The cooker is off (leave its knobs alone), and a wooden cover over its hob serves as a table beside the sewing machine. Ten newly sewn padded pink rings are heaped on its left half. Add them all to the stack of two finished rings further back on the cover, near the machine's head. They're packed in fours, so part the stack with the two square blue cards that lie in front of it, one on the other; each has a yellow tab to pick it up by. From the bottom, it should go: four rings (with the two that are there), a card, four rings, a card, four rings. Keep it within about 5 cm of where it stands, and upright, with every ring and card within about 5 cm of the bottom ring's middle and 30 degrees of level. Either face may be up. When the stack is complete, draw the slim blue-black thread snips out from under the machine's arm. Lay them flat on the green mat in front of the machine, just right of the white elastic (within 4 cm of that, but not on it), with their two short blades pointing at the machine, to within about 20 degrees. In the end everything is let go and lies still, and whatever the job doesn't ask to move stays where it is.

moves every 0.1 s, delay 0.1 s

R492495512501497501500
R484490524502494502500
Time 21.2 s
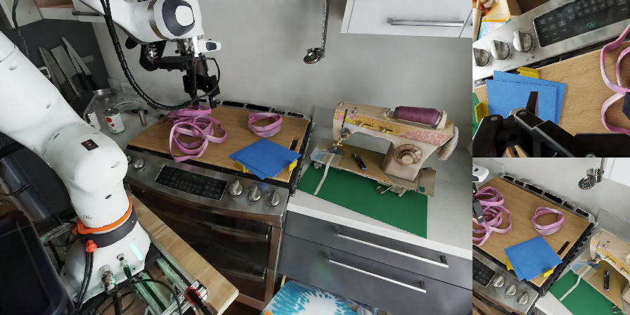C536 R471593444513599489426517565088e408490350

R479487531502492503500
R474484539502491505500
R472484541502490506500
R474485540502491507500
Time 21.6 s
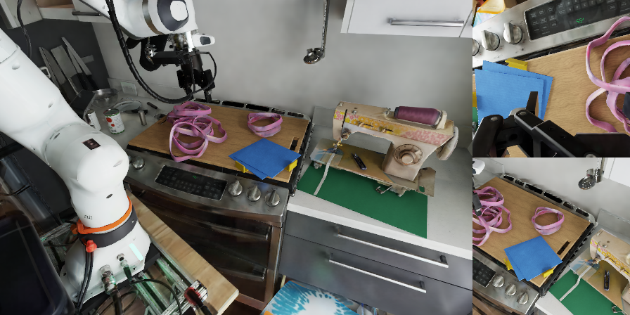C536 R463588453513599492420515558088e409490352

R474485541502491507500
R474485542502490507500
R475485540502490507500
R474484541502490507500
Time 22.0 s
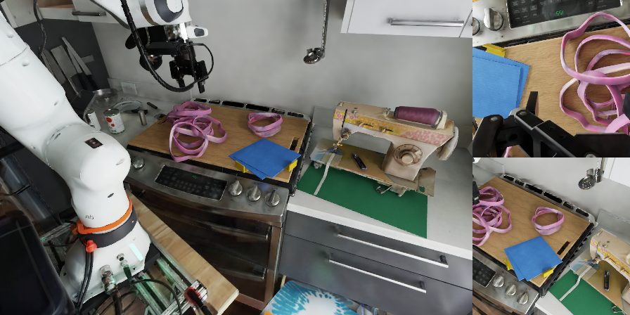C536 R457584463510599495415511552088e411490355

R474484540502491507500
R475485538501491507500
R481489529501493506500
R483491526501494505500
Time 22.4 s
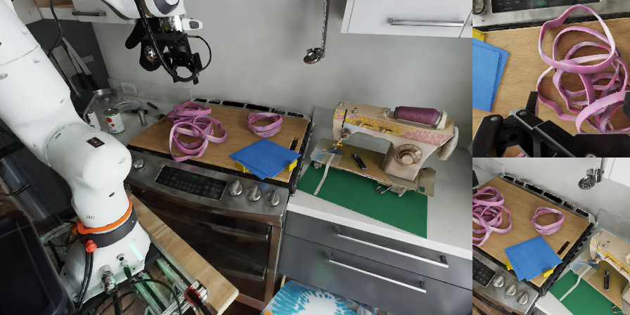C536 R450580472506600498411507545088e413490359

R485492523501495505500
R485492521501495505500
R486492519500495505500
R488492517500496505500
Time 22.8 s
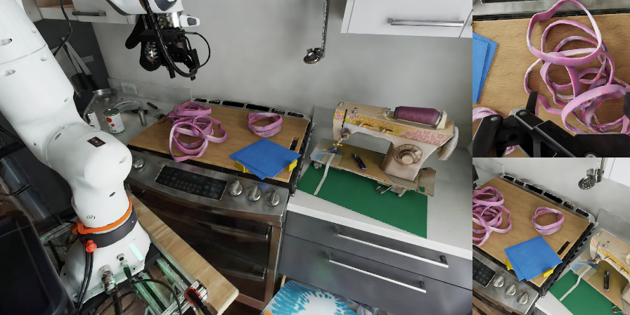C536 R447578478505600499409505541088e415490363

R489493515500496504500
R489494514501496504500
R489494513501497504500
R489494512501497504500
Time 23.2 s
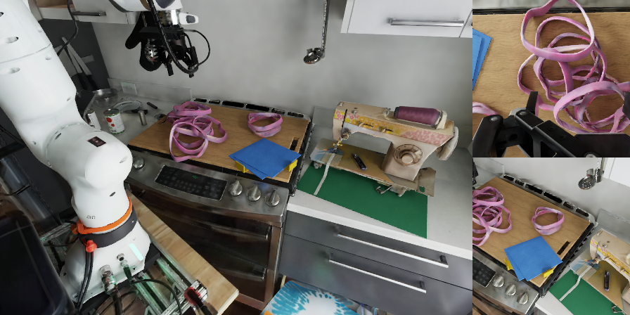C536 R445577480504600499408504539088e416491364

R491495511500497504500
R492496509500498504500
R494497507500498503500
R494497506500498503500
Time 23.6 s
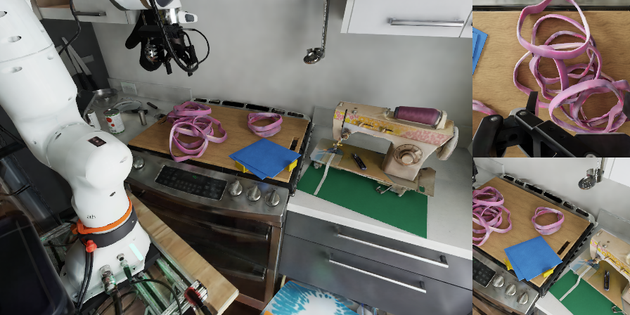C536 R444577482503600500407503538088e416491365

R495497505500498503500
R495497505500499503500
R496497504
R497499503
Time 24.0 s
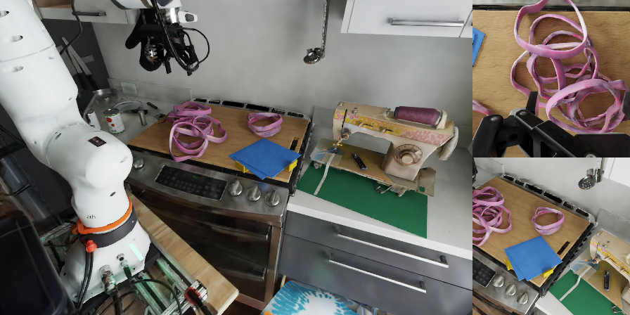C536 R443576482501600500407501537088e417491366

R498500502
hold
hold
hold
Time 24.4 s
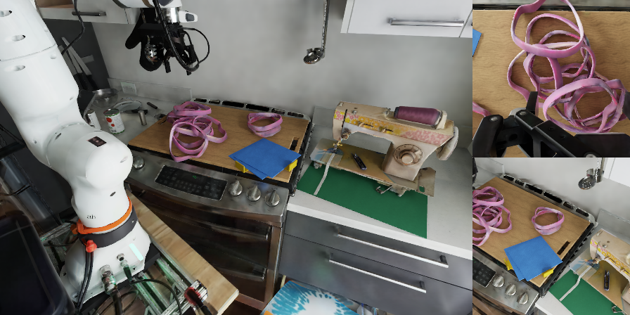C536 R443576483500600500407500537088e417491367

hold
hold
R504511491504502499460
R508523483508504497460
R512533477511505496460
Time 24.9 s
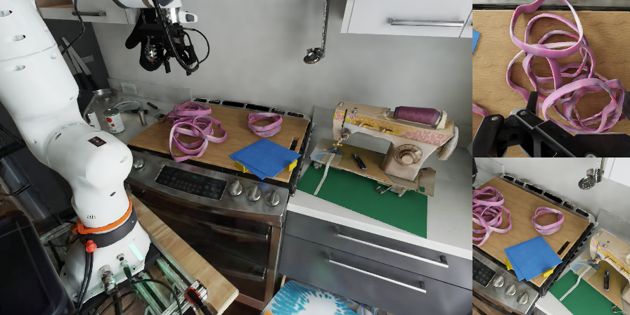C536 R443578484500600501407499537071e417491366

R515538466513506495460
R516537459514507494473
R515533456514507493483
R515532455515507493500
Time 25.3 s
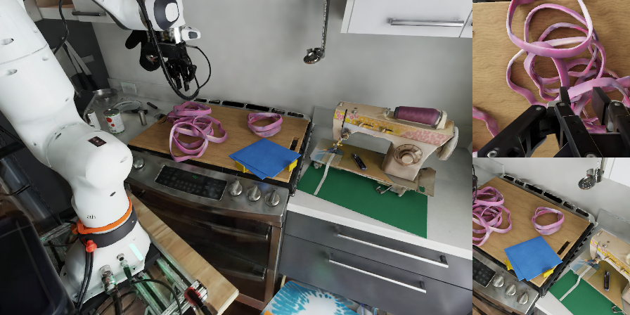C536 R447592478503599514410496543029e413490359

R515533455515507493500
R515532457514507493500
R516533457514507493500
R515533458515507493500
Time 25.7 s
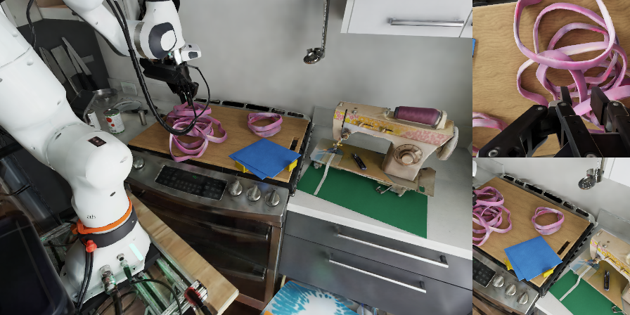C536 R450602471508597525413494549029e410490353

R515531460514506493500
R514531459514506493500
R513530460514506494500
R511528463513505494500
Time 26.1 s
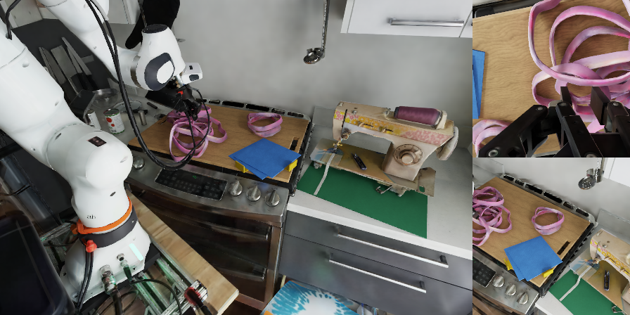C536 R455613463514592537416491554029e410490351

R506520471510504495500
R504519476508503496500
R504518482507502497500
R504518484507502497500
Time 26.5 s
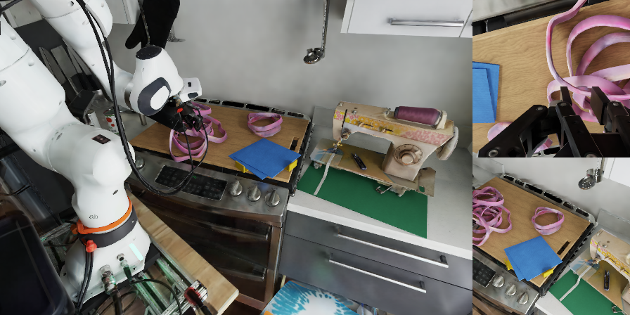C536 R458619455519587545419488557029e414490353

R504518485505502497500
R503517486504501497500
R501513488504501497500
R500511489504500497500
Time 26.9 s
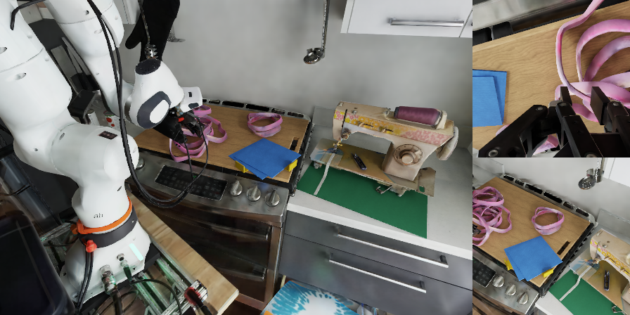C536 R460623453522585548420488559029e419490356

R498510489504500497500
R497509490504499498500
R496508490504499498500
R496506491503499498500
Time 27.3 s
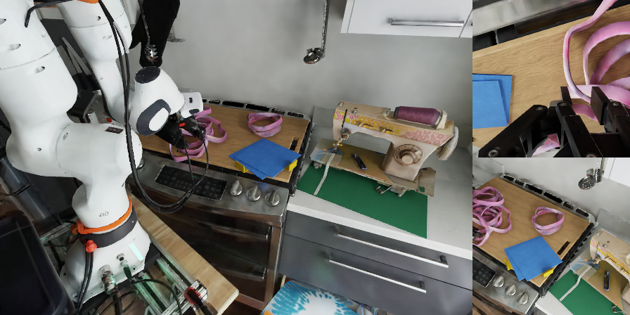C536 R461625452523584550421487560029e424490360

R495503492502499498500
R494501492
R496500492
R497499493
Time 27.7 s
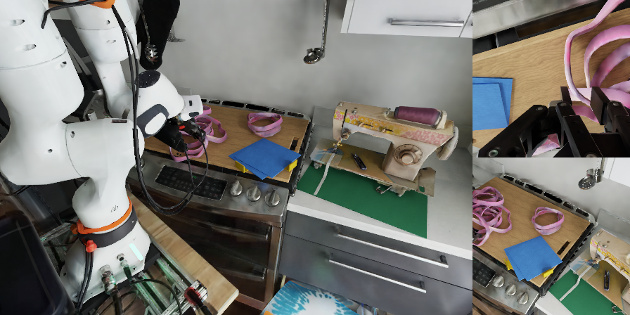C536 R461627451524583550421487559029e428491361

R497499493
R496499493
R496499494
R496499497
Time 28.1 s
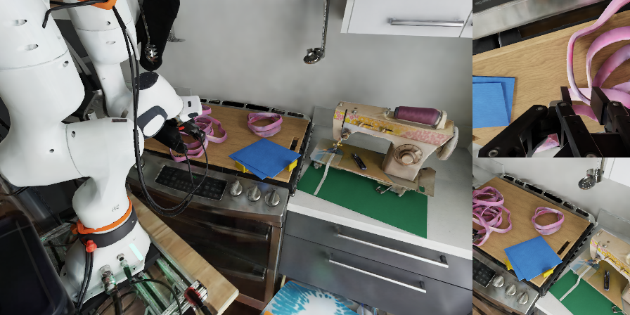C536 R461626450525582551420488559029e428491361

R496499498
R497500497
R497500497
R497501497
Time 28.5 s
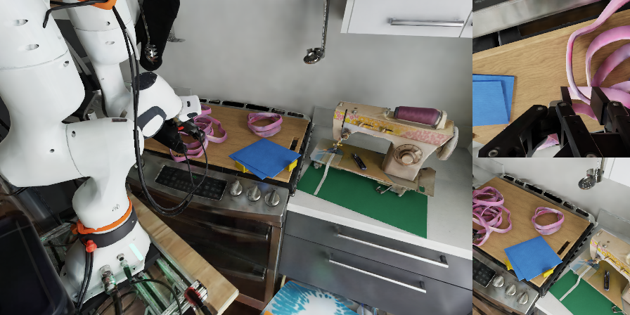C536 R461626451525582551420488559029e428491361

R497501496
R497502496
R497503495
R497504495
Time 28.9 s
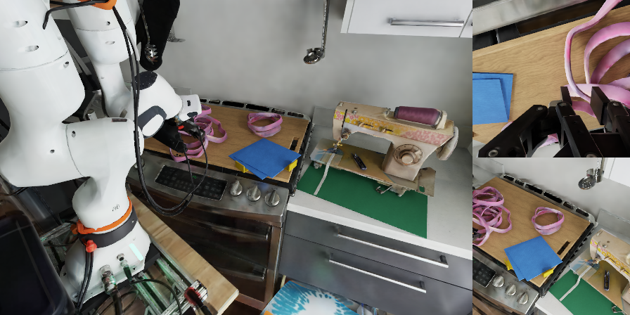C536 R461625451525581552420487559029e429491360

R497506494
R497506493
R497506493
R497506494
R497506494
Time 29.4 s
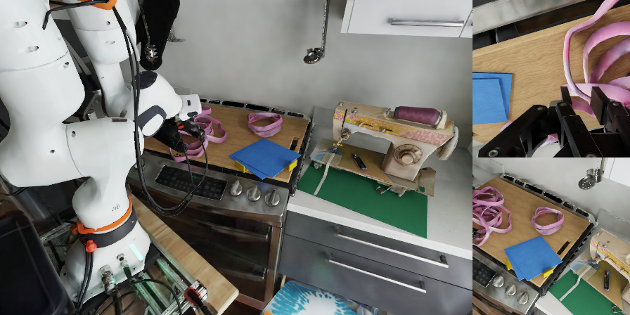C536 R460625451525582552420487559029e429491360

R498505494
R498505494
R498505494
R501515499493499504500
R504526504488498508500
R509530511487498508500
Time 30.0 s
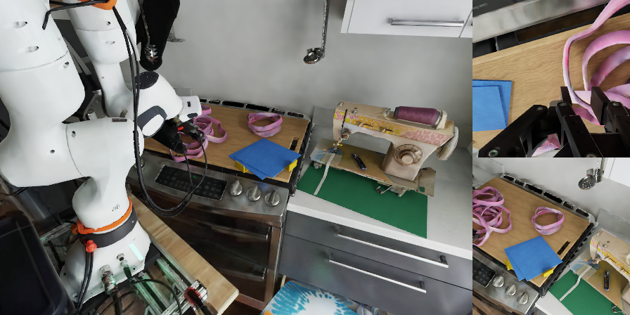C536 R457631447518587546420486558029e430491360

R520522527490498504500
R527510539494502498500
R532497546498503493500
R537488548501503490500
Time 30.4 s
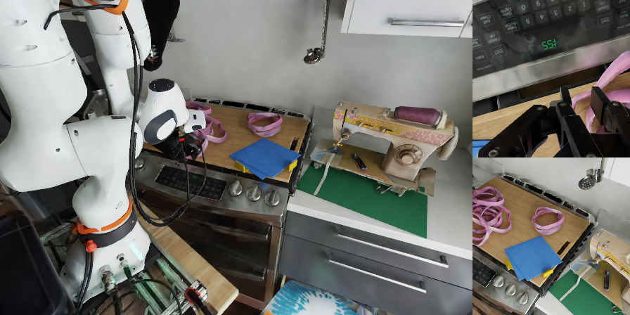C536 R453642442506594534420484557029e432492363

R538482548504503489500
R537480545505503490500
R537478544505503490500
R537477545506502490500
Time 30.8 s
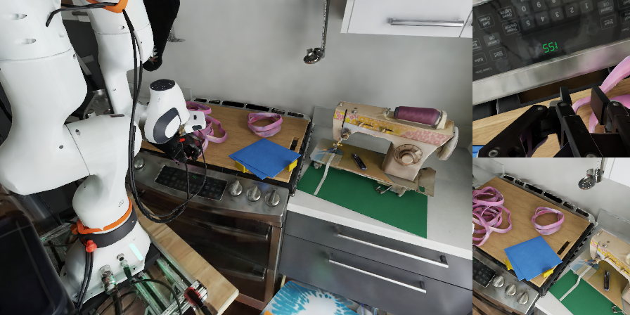C536 R454643444507594532420487558029e430492368

R534478542506502491500
R529482536505502492500
R523486527504502494500
R516489519503501496500
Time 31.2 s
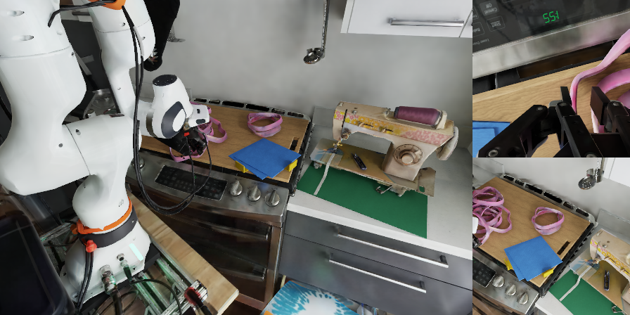C536 R460639451513593535420489559029e428492370

R510493511502500498500
R504496505
R500498501
R497499499
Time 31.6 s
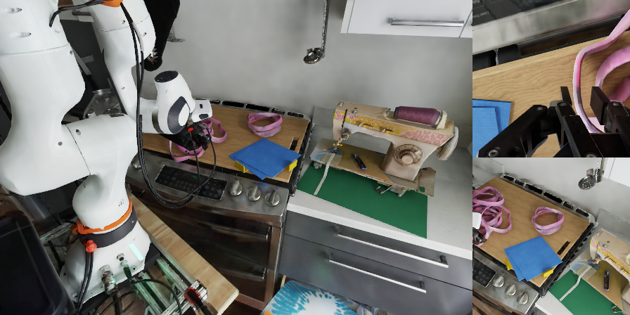C536 R463638454516592536420491559029e426493373

R497499499
R496500499
R496500499
R496500499
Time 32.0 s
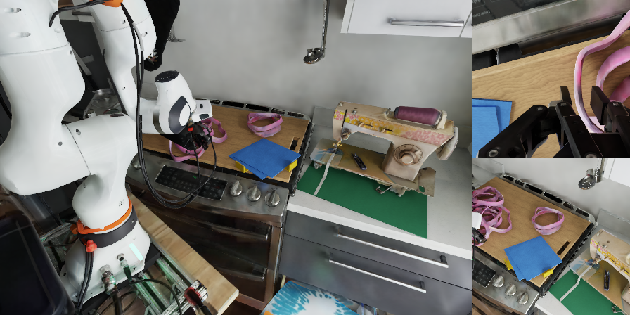C536 R463638454516592536420491559029e426493373

R496500499
R497499499
R497499499
R497499499
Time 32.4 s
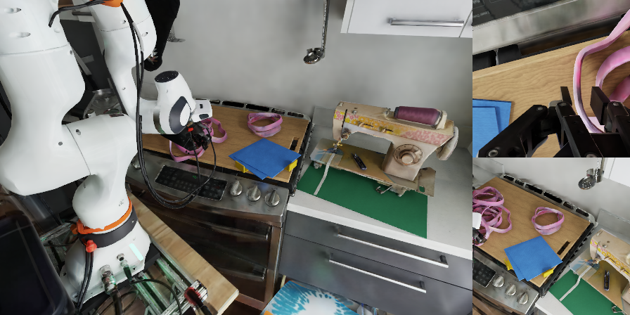C536 R463638454516592536420491559029e426493373

R497499500
R497499500
R497499500
R498499500
hold
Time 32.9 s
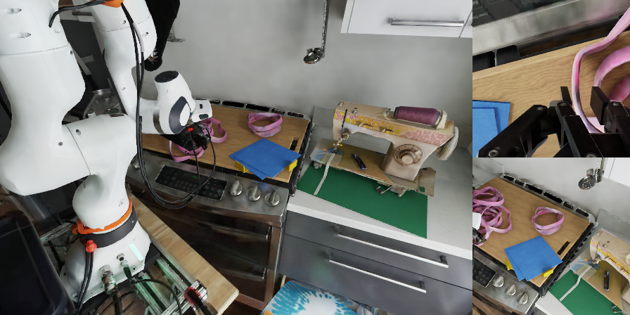C536 R462638454515592536420490559029e427493372

hold
hold
hold
hold
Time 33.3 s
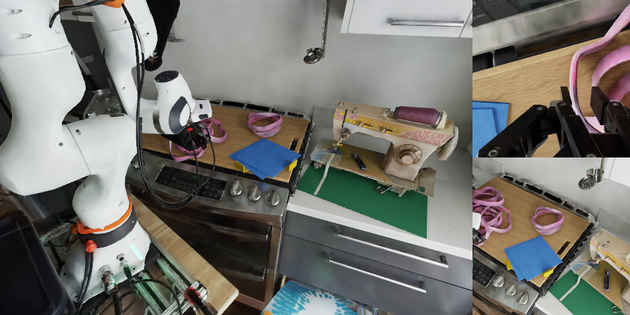C536 R462637454515592537420489559029e428493371

hold
R502504501
R503507502
R505510503500501499500
R508513504e497509532
R512518504e495512540
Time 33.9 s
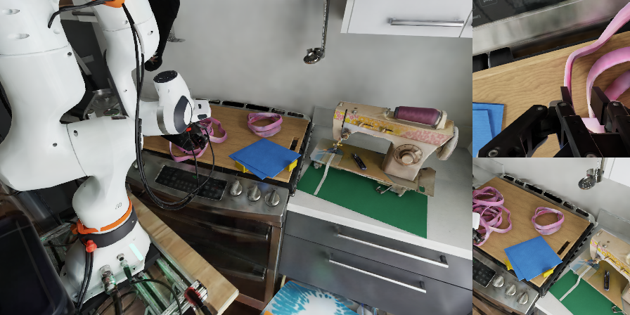C536 R460636455513591539419487557029e428493372

R512524503498502498500
R510528505498502497500
R506529506497501497500
R504526504497501498500e491514543
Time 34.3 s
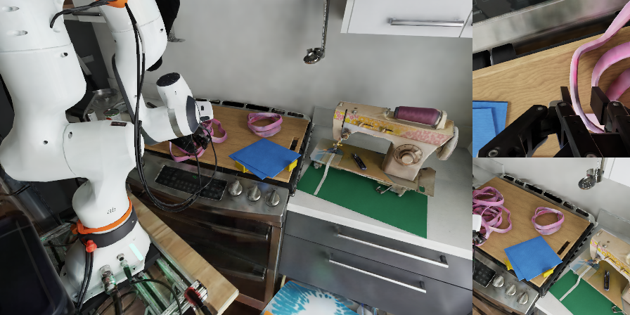C536 R463638455514590541420486558029e428494376

R503522503497501498500
R504518503497502498493
R505515502497502498493
R506514503497502498493
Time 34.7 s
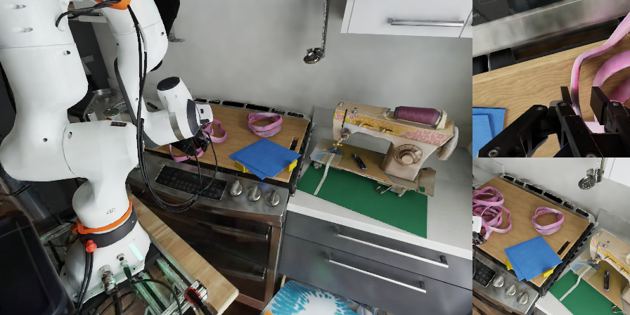C536 R462640455514590540419487557022e427495380

R505514503497502498500
R505514503497502498479
R505514501497502499479
R504513500497501499481
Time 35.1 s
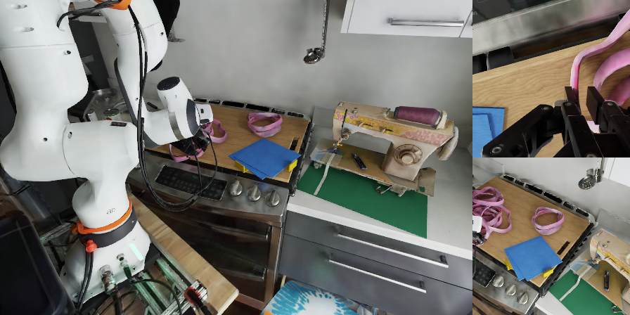C536 R462641456515591540419488558007e427496382

R504510498498501499494
R503508497499502500495
R502506496499501500495
R502495496497501501495
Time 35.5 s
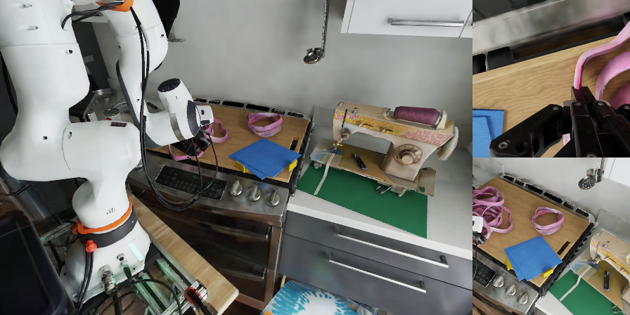C536 R463643457515591540420488558005e426497384

R501484496495501502495
R502469497490504503495
R503468497491502505495
R501455499489502509495e505480425
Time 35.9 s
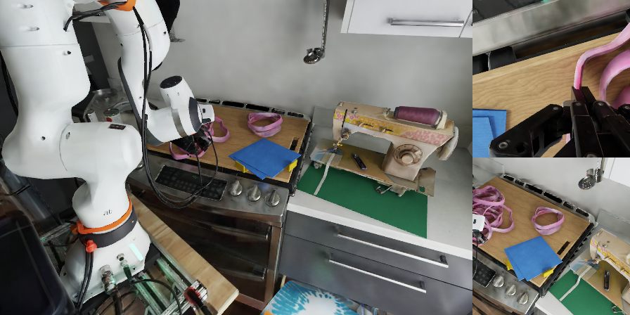C536 R466642458518593533423492563005e427495380

R495449502486504516495e508483426
R490443505485506522495e512486433
R493444513490511522495
R502450516494515519495
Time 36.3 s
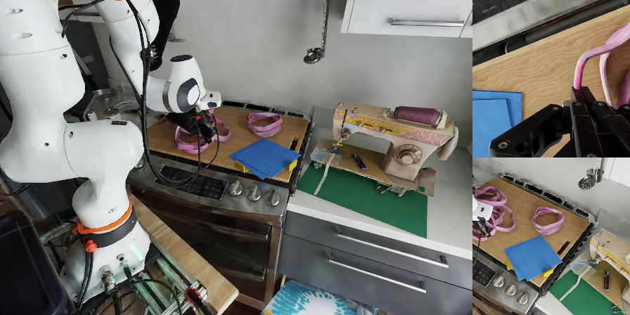C536 R468631460509598516431494572005e427492371

R511464515497519514495
R515475515497521512496
R517482516496523510496
R520487518495524509496
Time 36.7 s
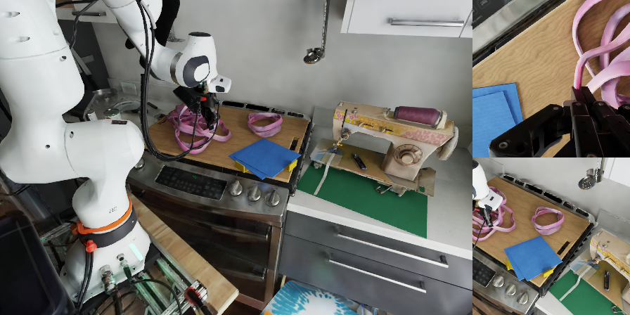C536 R472622466498599514449487585005e427492370

R523491520495525507496
R525493520495525507496
R526495520495525506496
R527495519495525507496
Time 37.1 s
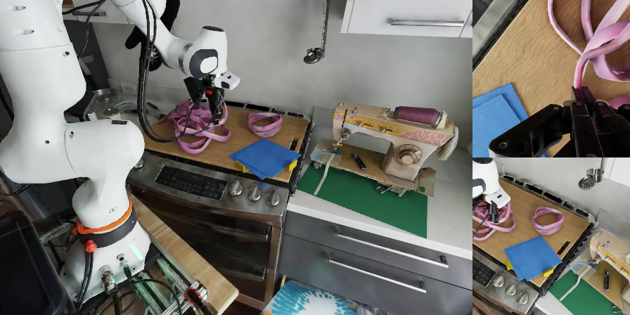C536 R477621473494599511474488596005e425495380

R528495518495526507496
R529494517495526507496
R529494517495526507496
R528494518496526507496
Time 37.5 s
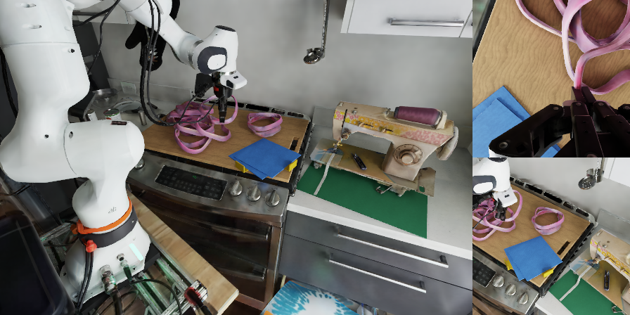C536 R483622479490599509501491600005e423500391

R528494518496526507496
R528495518496526507496
R527495519496526507496
R527495519497526507496
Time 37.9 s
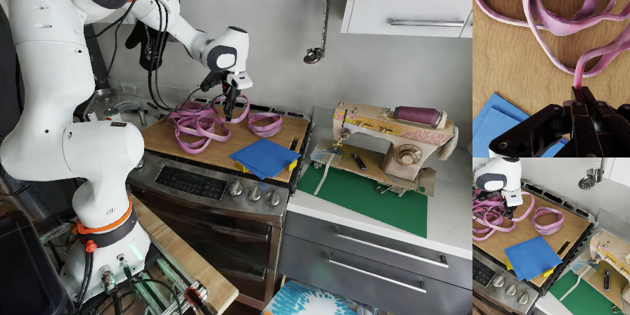C536 R490624485486599509528496596005e424506401

R527494519497526507496e517520521
R528494519497526507496
R528492519497526507496
R528491519497526507496
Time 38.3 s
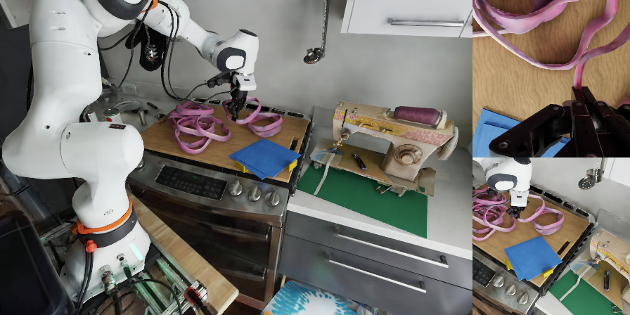C536 R497627492482598510556502583005e428515409

R528491520497526507496
R528490520497526506496
R522488514498518504496
R521487512498516504496
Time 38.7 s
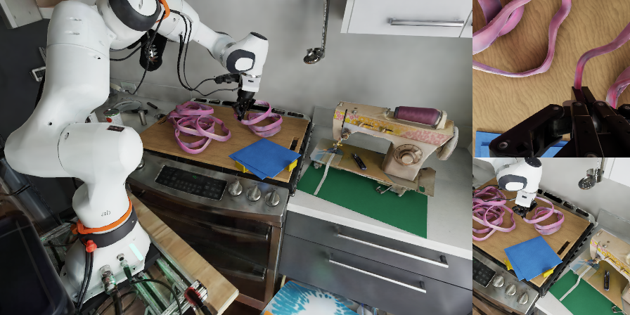C536 R503630497480597511573507568005e432521414

R519485511499515504496
R519483511499516505496
R516481507500511504496
R515481506500510503496
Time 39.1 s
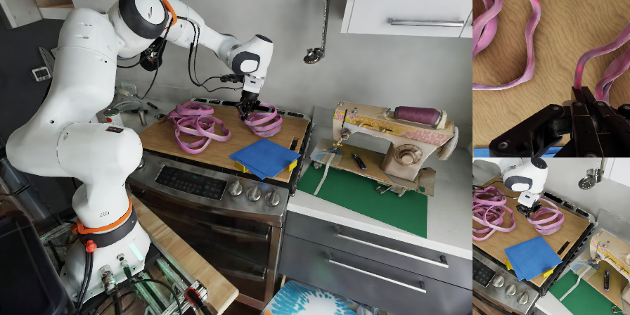C536 R506632501478597512582511556005e435526418

R514481505500509503496
R513480505500509503496
R513480505500509503496
R514480505500509502496
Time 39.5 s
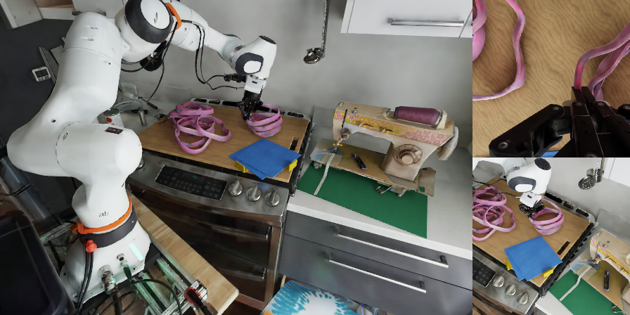C536 R508632503477596513586513550005e437529419

R514480505499509502496
R512479503500507502496
R510479501500504502496
R509478499
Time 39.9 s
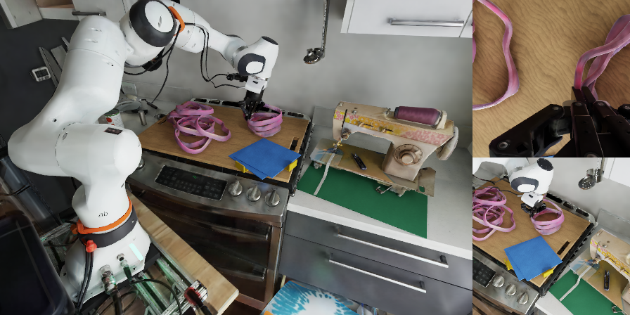C536 R510633504477596514589515544005e438531420

R508477498
R507476498
R506476498
R506478497
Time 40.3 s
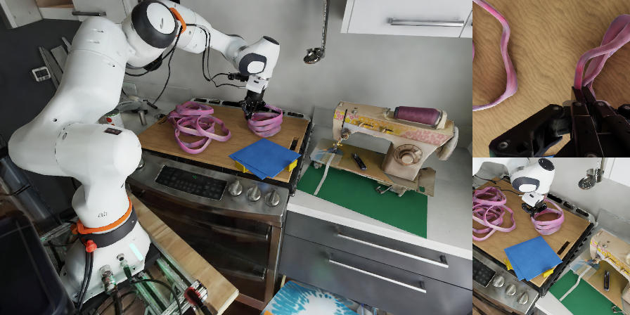C536 R511632505477596514589515543005e439531420

R503483496
R500489496
R497494497
R497498497
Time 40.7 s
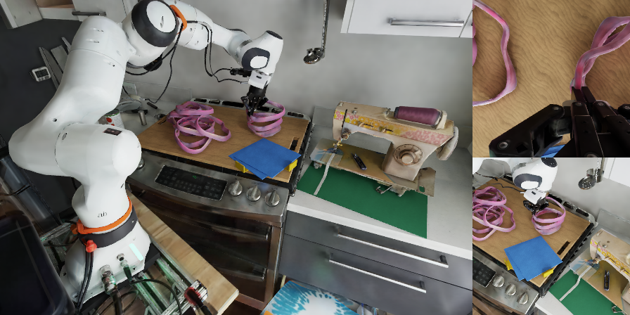C536 R512627505476596515589515543005e440530419

R497501496
R497502496
R498502496
R498501497
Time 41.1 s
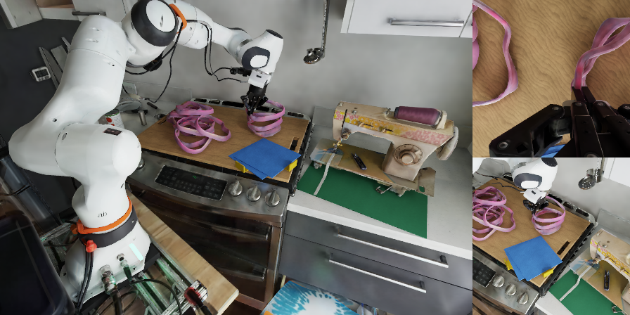C536 R512627504476596515589516542005e440530419

R498500498
hold
hold
hold
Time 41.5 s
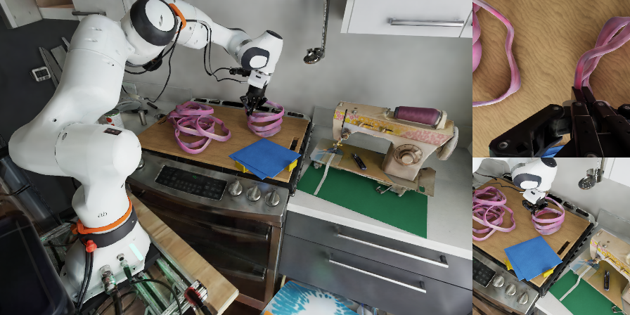C536 R511627504475596515589516542005e439530419

R502501499
R503501499
R502501500
hold
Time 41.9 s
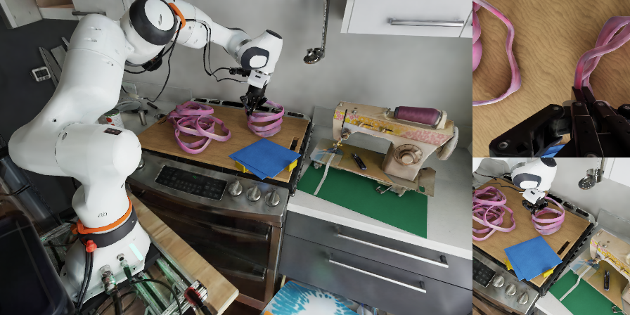C536 R511627504476596515589516542005e439529418

hold
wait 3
R502505503494503500496
R504510506488506501496
R504514508487507502496
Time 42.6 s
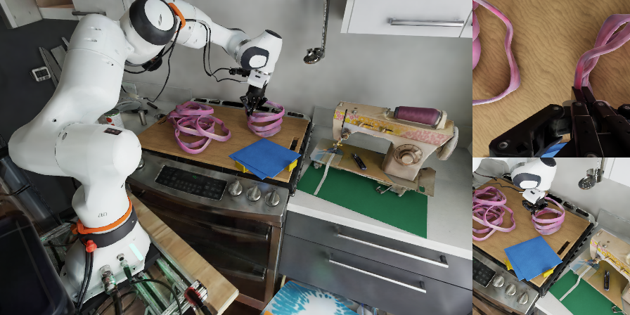C536 R510627503476596511590518539005e440531419

R507519510489505501496
R510523509492503500496
R509522506494501500496
R507517504496500501496
